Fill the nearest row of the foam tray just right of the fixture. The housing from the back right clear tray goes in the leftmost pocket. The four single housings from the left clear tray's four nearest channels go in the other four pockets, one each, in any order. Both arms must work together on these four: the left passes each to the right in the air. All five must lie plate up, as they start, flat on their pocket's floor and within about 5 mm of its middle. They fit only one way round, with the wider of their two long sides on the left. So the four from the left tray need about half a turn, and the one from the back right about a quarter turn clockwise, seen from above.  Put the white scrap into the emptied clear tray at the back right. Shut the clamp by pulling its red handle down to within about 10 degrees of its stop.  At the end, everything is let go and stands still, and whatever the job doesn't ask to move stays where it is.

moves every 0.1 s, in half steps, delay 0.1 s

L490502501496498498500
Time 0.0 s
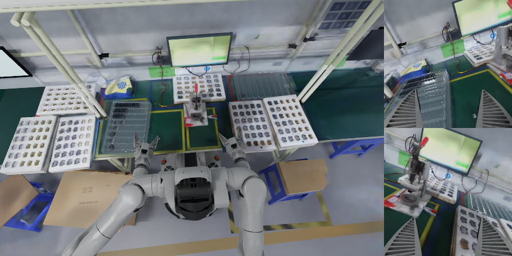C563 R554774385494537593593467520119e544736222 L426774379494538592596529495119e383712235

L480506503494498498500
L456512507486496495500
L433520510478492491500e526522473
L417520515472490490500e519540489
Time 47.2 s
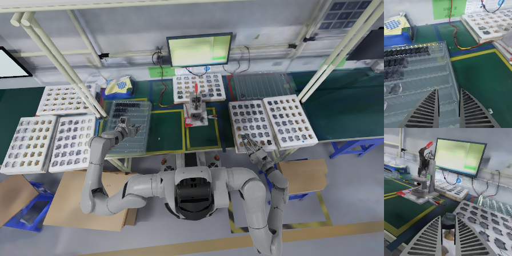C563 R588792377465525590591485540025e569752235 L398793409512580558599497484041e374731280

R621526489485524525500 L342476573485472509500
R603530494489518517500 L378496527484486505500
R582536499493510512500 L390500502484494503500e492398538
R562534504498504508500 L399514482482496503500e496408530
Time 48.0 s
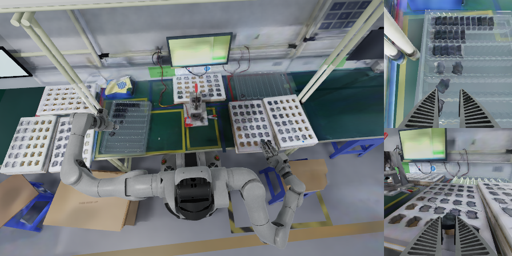C563 R617805375474529592596501527025e578757244 L358803406501595533600501496041e369703302

R502496502 L473508480490498499500
R500496502 L481506485492500500500
R500496502 L488500495496500500500
R500496500 L494494504
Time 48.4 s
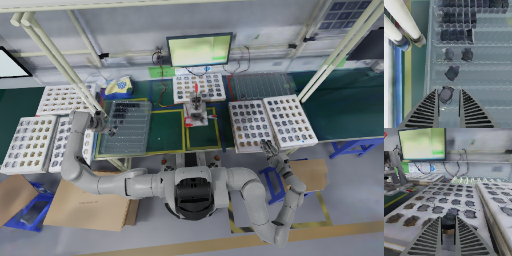C563 R617805376474528592596501527025e578757245 L354805402501596526600500496041e369702305

R500496500 L498496502
R500496500
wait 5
R500500500 L498502500
L496502498498500500500
R502504500500496500500 L494508496494500500500
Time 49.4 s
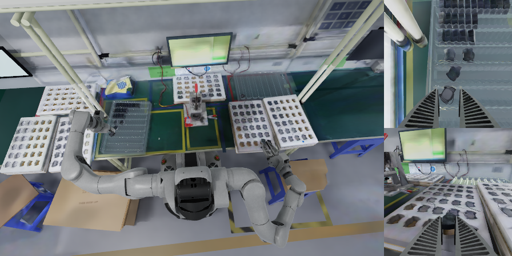C563 R617804376473528592596501528025e579758245 L354806402501597526600500497041e370702306

R502506498500494500500 L492508498494498502500
R506506500 L496504508498498502500
R504508502500496500500 L500506506498500500500
R502508502 L500510502
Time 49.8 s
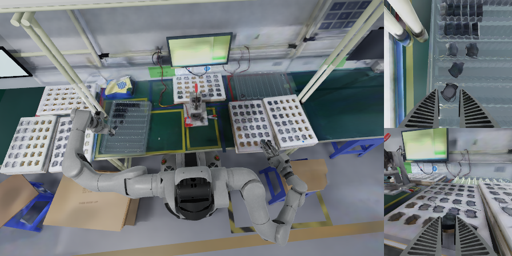C563 R618806375470528591595501531025e580758247 L353809400500598521600501497041e370701309

R502506502 L500504504498500500500
R498506500 L498502504
R498508500 L497494510
R496508500e510494499 L498496504
